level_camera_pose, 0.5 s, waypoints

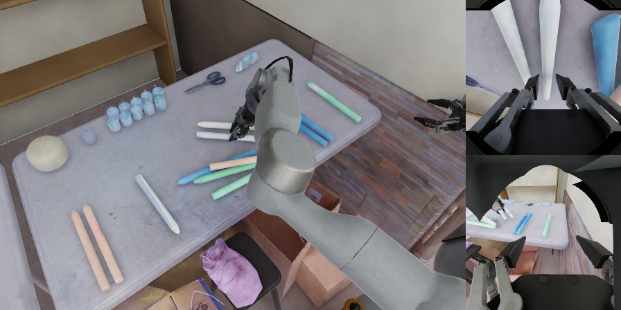R 556 690 704, -72 27 64, 67 2 74, 98. L -11 812 712, -40 89 20, -11 17 -98, 35. Camera 834, -1 79 61, 100 1 0
R639672426428527564567502574098 L497703428460589520489517402035

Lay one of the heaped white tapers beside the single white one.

L497705429459589520490517402000
